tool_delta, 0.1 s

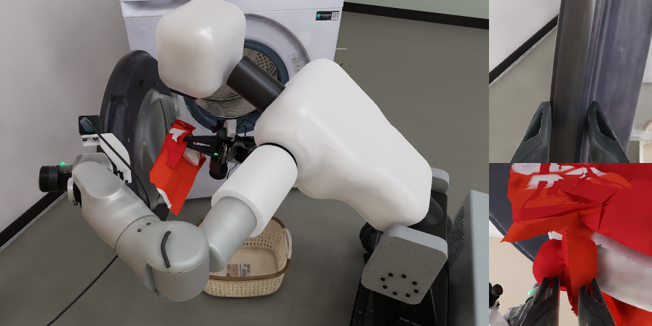R -132 474 635, -98 -21 2, -21 98 1, 9. L -263 416 511, -26 32 91, 97 9 25, 18. Camera 1028, 0 65 76, 100 0 0

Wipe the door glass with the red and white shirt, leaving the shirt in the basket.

R500501501500500500491 L500500500500500500495
